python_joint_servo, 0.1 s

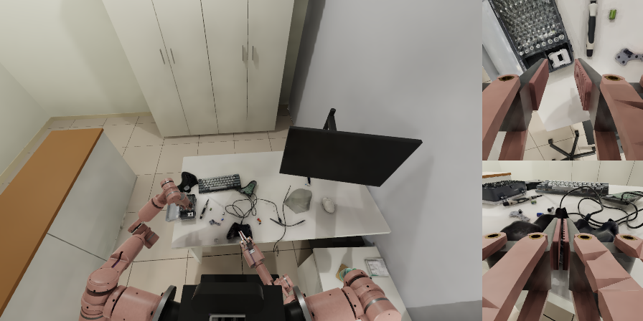R joints -122 115 67 -101 -35 -3 10, 353 -18 54, 86 46 -23, 47 -88 -1, 2. L joints -135 -82 120 -99 -36 119 -43, 474 297 135, 12 -3 -99, -25 -97 0, 27. Camera -53 -36 1205, 64 2 -77, 1 -100 -1
right.servo_j([-2.135, 2.003, 1.168, -1.766, -0.612, -0.045, 0.183])
right.gripper.move(0.002)
left.servo_j([-2.358, -1.433, 2.096, -1.728, -0.628, 2.077, -0.751])
left.gripper.move(0.027)

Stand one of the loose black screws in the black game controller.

right.servo_j([-2.131, 2.009, 1.188, -1.736, -0.620, -0.085, 0.182])
right.gripper.move(0.001)
left.gripper.move(0.028)
